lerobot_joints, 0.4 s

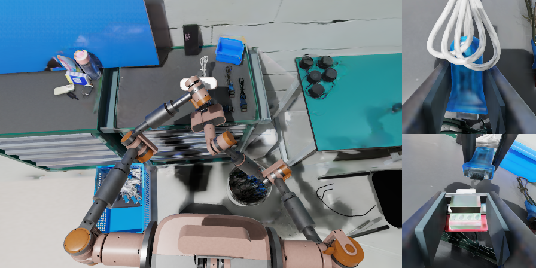R joints 154 -107 -133 -82 -9 85 21, 612 40 947, 92 14 -37, 26 -91 31, 30. L joints -161 -103 143 -65 -28 93 -59, 685 46 964, 52 -13 -84, 0 -99 15, 24. Camera 73 31 1863, 38 2 -93, 4 -100 0
{"right_j1.pos": 154.5, "right_j2.pos": -106.6, "right_j3.pos": -133.3, "right_j4.pos": -81.7, "right_j5.pos": -9.0, "right_j6.pos": 85.3, "right_j7.pos": 20.9, "right_grip.pos": 39, "left_j1.pos": -161.0, "left_j2.pos": -103.5, "left_j3.pos": 142.8, "left_j4.pos": -65.1, "left_j5.pos": -27.7, "left_j6.pos": 93.2, "left_j7.pos": -59.0, "left_grip.pos": 31}

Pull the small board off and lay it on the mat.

{"right_j1.pos": 154.9, "right_j2.pos": -107.7, "right_j3.pos": -130.2, "right_j4.pos": -80.7, "right_j5.pos": -3.6, "right_j6.pos": 84.6, "right_j7.pos": 19.0, "right_grip.pos": 0, "left_j1.pos": -161.9, "left_j2.pos": -101.3, "left_j3.pos": 141.9, "left_j4.pos": -63.9, "left_j5.pos": -32.7, "left_j6.pos": 91.8, "left_j7.pos": -46.6, "left_grip.pos": 0}
